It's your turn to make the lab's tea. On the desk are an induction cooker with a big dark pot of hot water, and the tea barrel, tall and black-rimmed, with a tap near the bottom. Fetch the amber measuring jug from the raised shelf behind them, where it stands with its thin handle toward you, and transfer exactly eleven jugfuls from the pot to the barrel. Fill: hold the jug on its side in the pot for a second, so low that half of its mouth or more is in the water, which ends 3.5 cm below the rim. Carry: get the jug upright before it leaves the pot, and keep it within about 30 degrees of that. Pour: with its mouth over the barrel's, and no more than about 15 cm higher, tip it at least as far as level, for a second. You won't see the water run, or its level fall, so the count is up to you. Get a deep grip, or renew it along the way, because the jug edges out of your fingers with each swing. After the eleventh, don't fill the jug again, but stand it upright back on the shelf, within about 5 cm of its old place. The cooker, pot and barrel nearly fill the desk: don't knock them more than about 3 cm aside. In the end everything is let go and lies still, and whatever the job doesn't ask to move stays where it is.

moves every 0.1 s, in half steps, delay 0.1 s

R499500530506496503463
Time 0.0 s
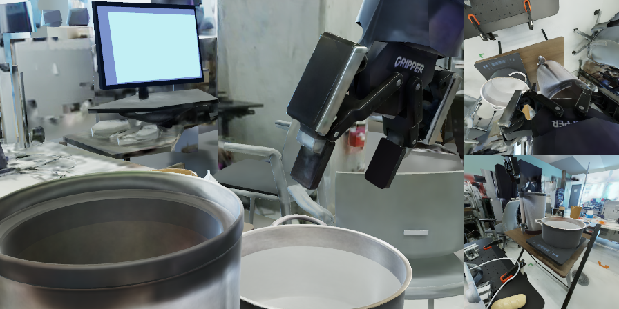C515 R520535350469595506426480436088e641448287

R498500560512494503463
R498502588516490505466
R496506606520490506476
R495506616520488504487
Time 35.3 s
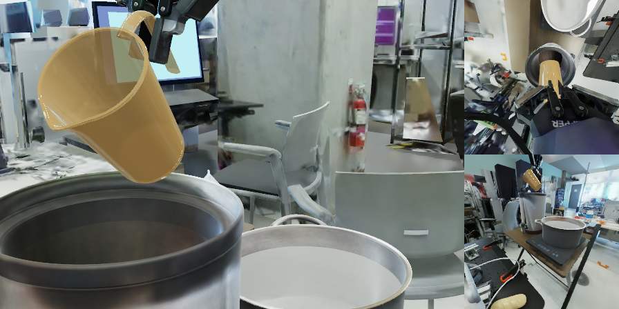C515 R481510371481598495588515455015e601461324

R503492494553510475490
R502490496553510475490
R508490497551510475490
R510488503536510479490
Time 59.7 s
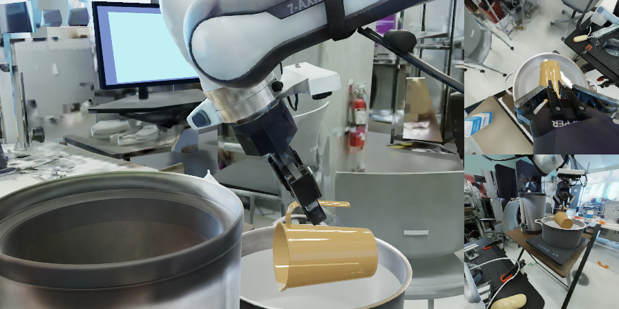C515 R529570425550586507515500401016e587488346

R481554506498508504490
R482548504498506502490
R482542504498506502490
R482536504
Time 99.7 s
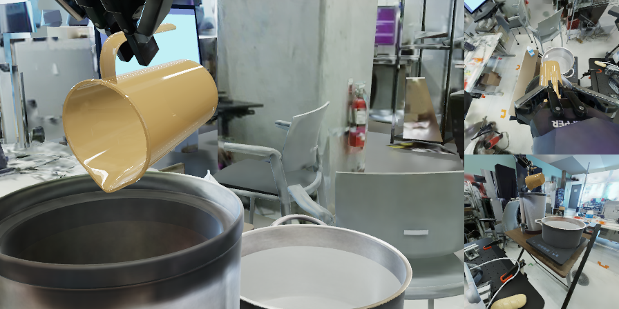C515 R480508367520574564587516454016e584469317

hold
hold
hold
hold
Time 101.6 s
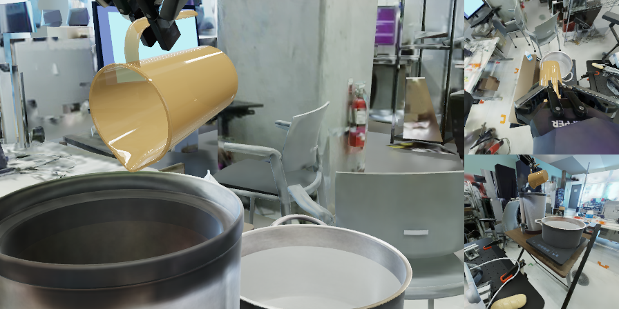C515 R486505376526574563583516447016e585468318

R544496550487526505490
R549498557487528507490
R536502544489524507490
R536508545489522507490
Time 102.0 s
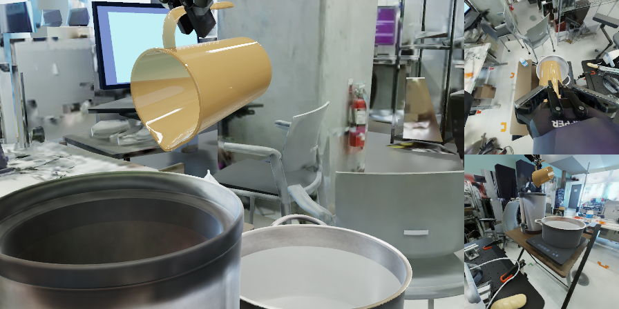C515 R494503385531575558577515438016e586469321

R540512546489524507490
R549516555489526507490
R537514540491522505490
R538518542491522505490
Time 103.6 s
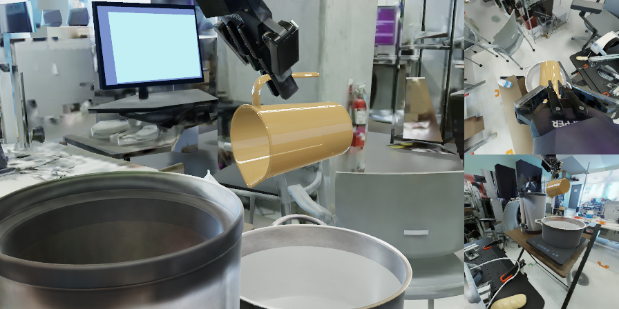C515 R516526410547582533548508413016e589474334

R501586516493518507490
R504596518491520507490
R501578514493518507490
R504578520493520507490
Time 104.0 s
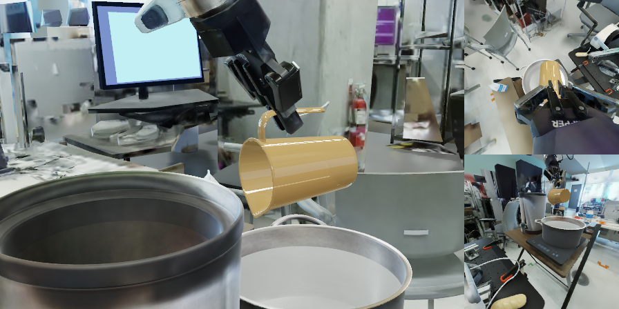C515 R518537413549583528541506409016e589477337

R510578525493522507490
R515584532491526509490
R508570525493520507490
R506574527493520509490
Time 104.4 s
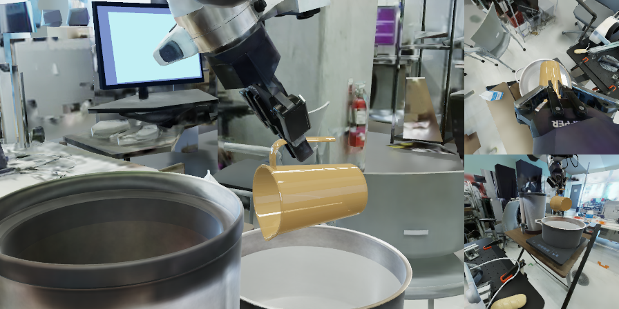C515 R523546418551583521533504406016e589480341

R504578526493522509490
R505588529491526509490
R500572522493520509490
R492580519493520509490
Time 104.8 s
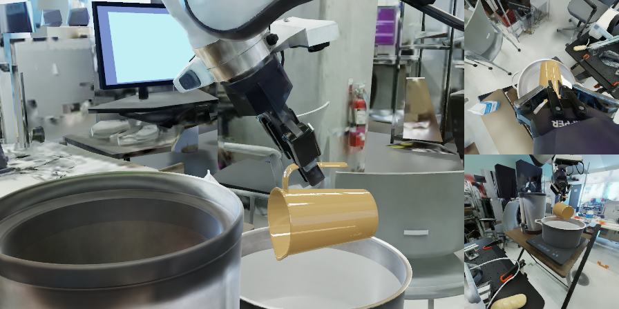C515 R528556422552584515524502403016e590484345

R487586515495520510490
R485592513495520510490
R483580510495516508490
R481574508495514508490
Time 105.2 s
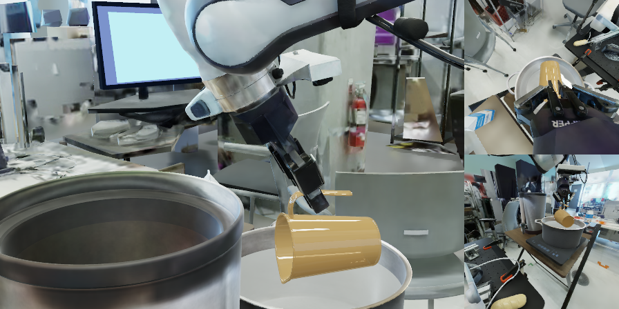C515 R529567425552585510518500402016e589488348

R479564506495514508490
R478560504497512508490
R478554502497512508490
R478548500497510508490
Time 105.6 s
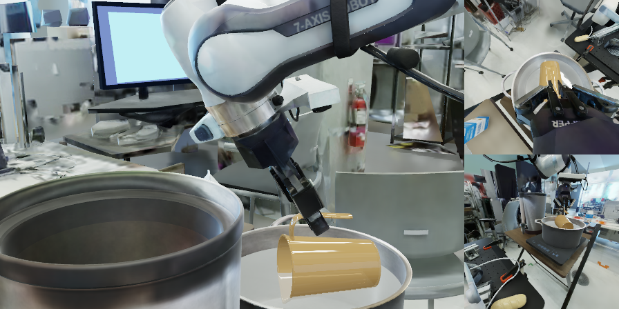C515 R530574426552585507515500401016e588492350

R480542500497510508490
R480538500497508508490
R480536500497508508490
R480536500497508508490
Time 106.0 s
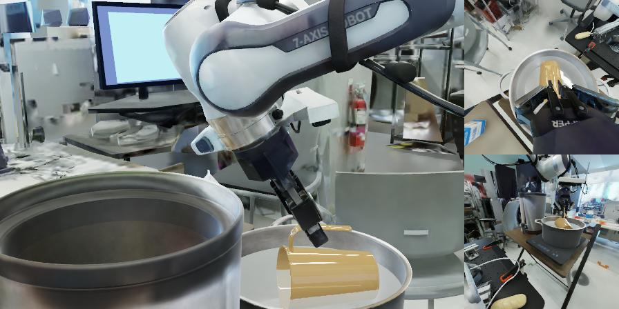C515 R530577426551586506514499401016e588494351

R480536500497510506490
R480532498497508506490
R480526498497508506490
R478520498497508506490
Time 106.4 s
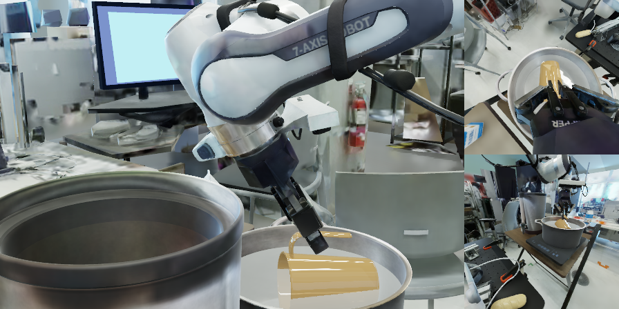C515 R530580426551586505513499401016e588495352

R478518498499506506490
R478516498499506506490
R480516496497506506490
R482514496498506504490
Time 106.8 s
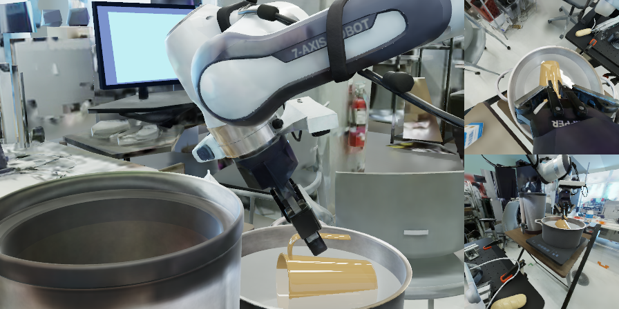C515 R529581426550586505511499401016e588496352

R484512497
R488506497
R494502495
R500496496
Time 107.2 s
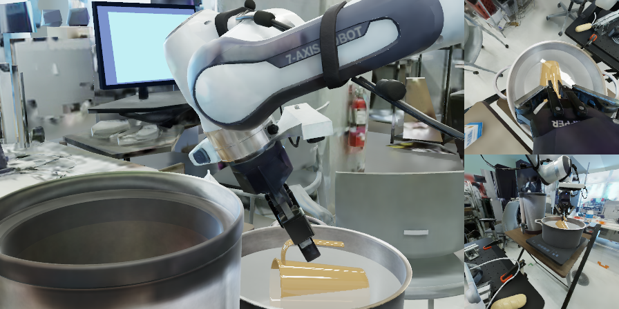C515 R527583426549587504510499400016e587498352

R504494496
R506494497
R506496499
R504498498
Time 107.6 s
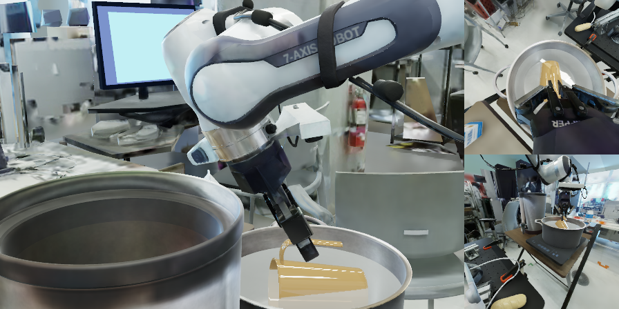C515 R527582426549587503509498400016e586499352

hold
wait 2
R508492501498498518490
R516484499499498534490
R526478500498498548490
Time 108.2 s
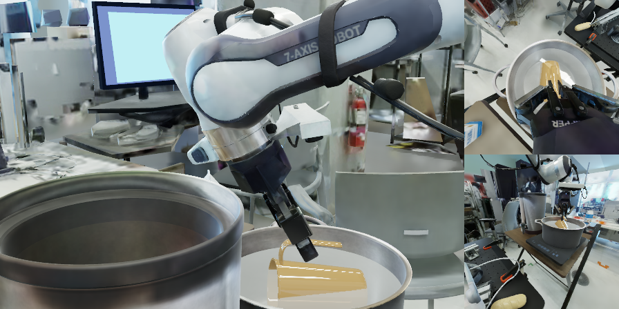C515 R525583427543590503510498400016e590495353

R545470494497498552490
R556470485495496554490
R556476477497492552490
R555486471497492552490
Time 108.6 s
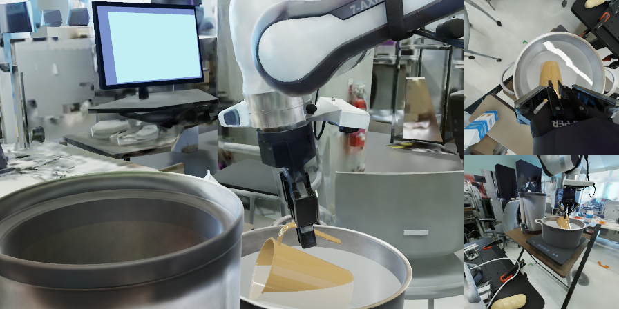C515 R527578430515599499508498400016e606483354

R553492471499492552490
R549498470499492552490
R549500474499492552490
R544504476499494552490
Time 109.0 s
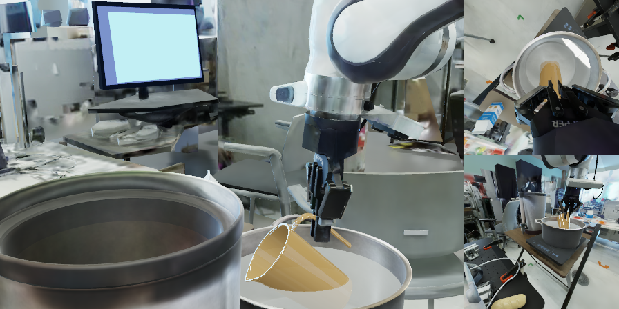C515 R531577429486599496510497401016e621473352

R542508480501494552490
R536510481501496552490
R532510481501496554490
R522496478501496554490
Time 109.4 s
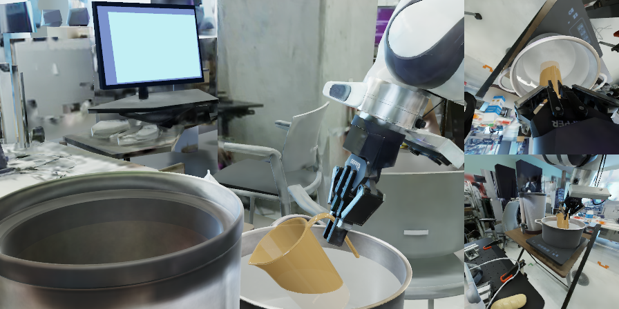C515 R536578427460591492511497401016e635471351

R512484479501496556490
R497448472501496558490
R485418464501496558490
R476388460501494550490
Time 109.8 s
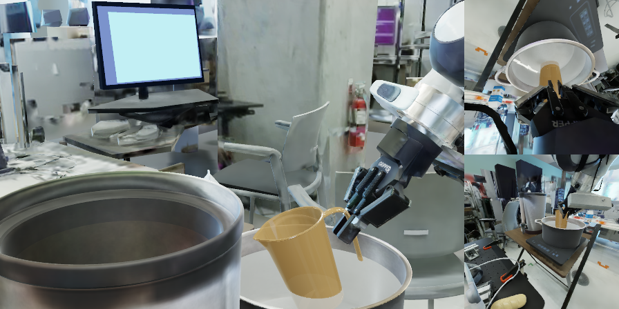C515 R536572423436576489513496401016e649473351

R470370457504490543490
R464364458503478532490
R462362458502464526490
R459366466500454520490
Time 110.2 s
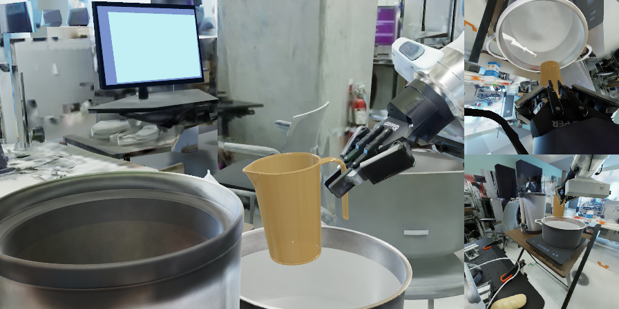C515 R530552417425564482522498402016e658474350

R458366476500448518490
R453366482501446514490
R445368485503444510490
R441372485507444509490
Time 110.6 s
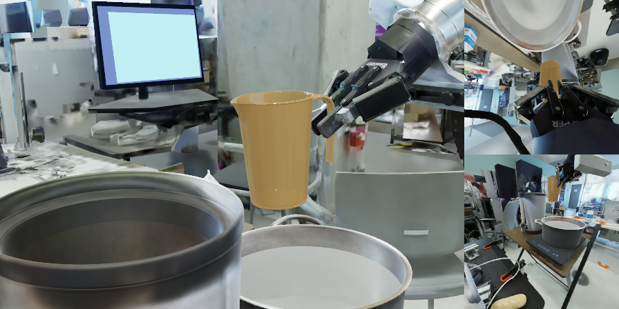C515 R523530412428558461546498411016e653475353

R439378486509444507490
R435408482512450505490
R434436478512454505490
R438462478510460505490
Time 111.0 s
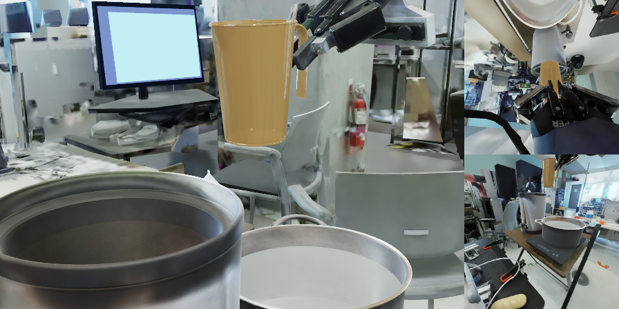C515 R514511405440558445568502427016e641479358

R438480472514466501490
R437488468518470500490
R435490462522472498490
R452494475520480498490
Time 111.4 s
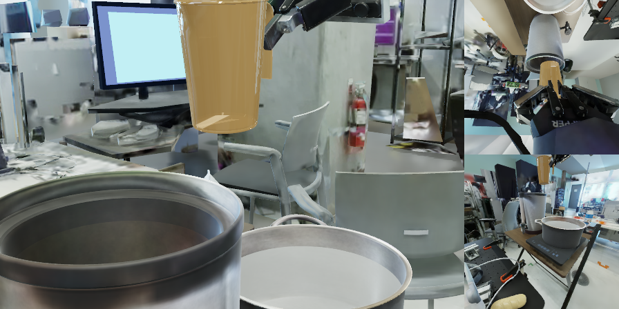C515 R504508398450562439579505439016e628483361

R452502472522484498490
R453514468526484496490
R450522457531484495490
R461520470527488494490
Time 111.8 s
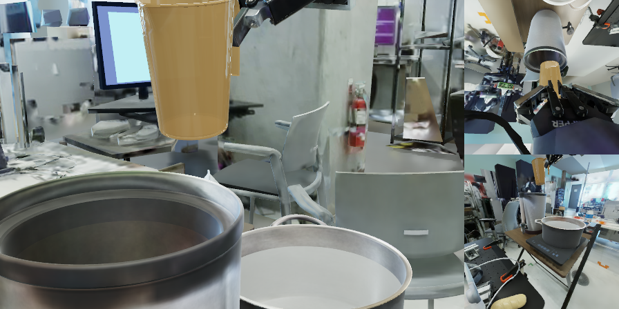C515 R495508390456567440584508447016e619483359

R459524468533492493490
R457532468541494492490
R459536468543496490490
R467528467552498485490
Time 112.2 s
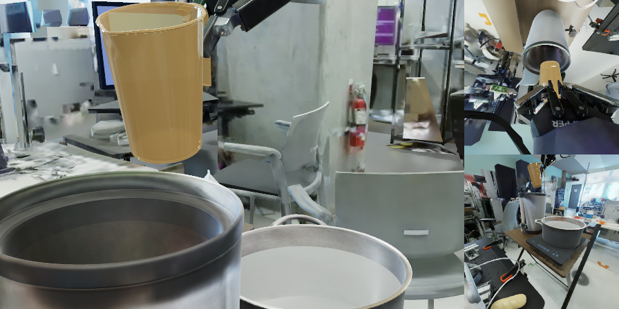C515 R488510382461575446587511452016e614480356

R478516474556504479490
R488504481563508476490
R493496485564512476490
R495494489565512474490
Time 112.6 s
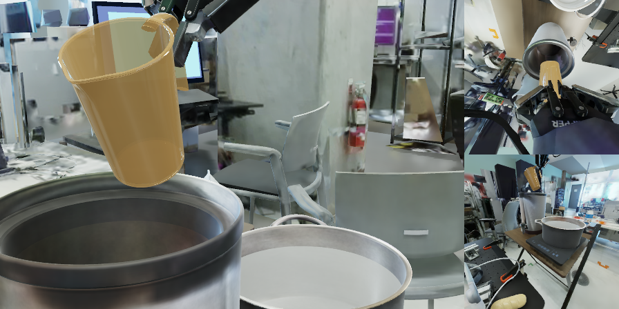C515 R483510376469588465588513455016e610473348

R497496492565514474490
R496498496565514474490
R498498496563512474490
R500496498561512473490
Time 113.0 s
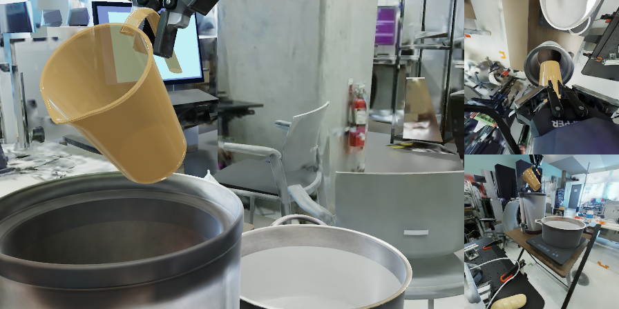C515 R481509371480598493588515455016e606466337

R502494498561512473490
R504492498559512473490
R504488500557512475490
R503486506542510482490
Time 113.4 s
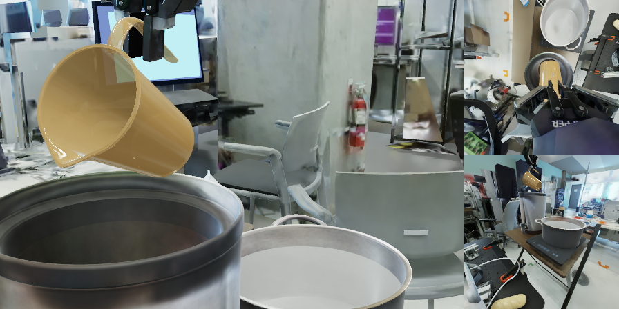C515 R480509368494598520588514455016e600464329

R503484508542508484490
R503484510546508482490
R501486510550510479490
R498486502554510477490
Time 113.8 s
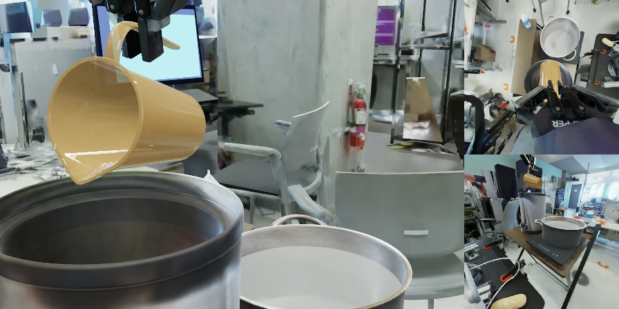C515 R481508367506592540588514455016e594465323

R494488499554510477490
R492494503552508477490
R491498509536506485490
R489500513521504492490
